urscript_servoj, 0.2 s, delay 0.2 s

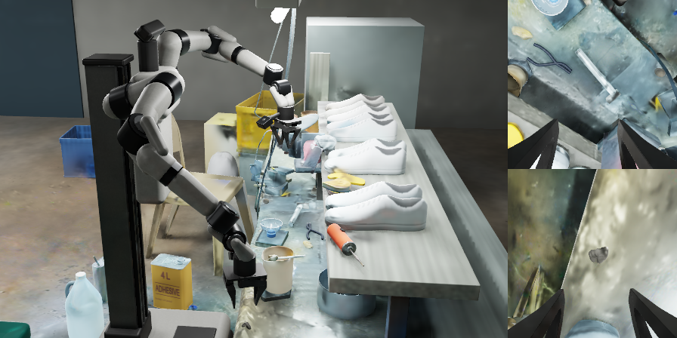R joints -22 79 -44 -87 -27 -19 -48, 333 -457 90, 0 0 -100, 94 34 0, 54. L joints -71 67 -73 -110 -15 -14 -72, 393 209 307, 0 1 -100, -65 76 0, 48. Camera 498 -1749 928, -10 93 -34, 99 11 0
servoj([-0.3760, 1.3800, -0.7696, -1.5212, -0.4715, -0.3368, -0.8362]) # right
rq_move(103) # right
servoj([-1.2418, 1.1731, -1.2710, -1.9256, -0.2588, -0.2485, -1.2492]) # left
rq_move(119) # left

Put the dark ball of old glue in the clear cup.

servoj([-0.2940, 1.1841, -0.6807, -1.3225, -0.6165, -0.3812, -0.8012]) # right
rq_move(98) # right
rq_move(115) # left
